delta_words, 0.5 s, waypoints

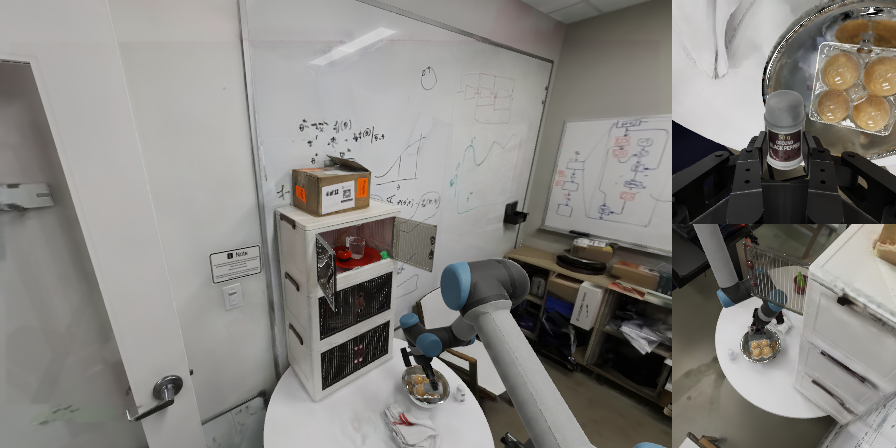R 386 959 845, 36 91 -19, 7 18 98, 30. Camera 1107, 0 31 95, 100 1 0

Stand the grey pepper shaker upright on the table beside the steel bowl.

R right 7 up 12 tipaway 2 tipleft 9 close 30
